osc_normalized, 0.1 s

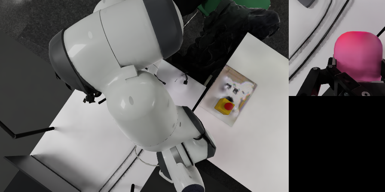R 284 -185 132, -15 19 -97, 77 64 1, 71. Camera 89 -130 954, -4 6 -100, 83 56 0

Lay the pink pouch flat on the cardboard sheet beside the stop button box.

[0.025, 0.051, 0.001, 0.000, -0.001, 0.037, 0.30]
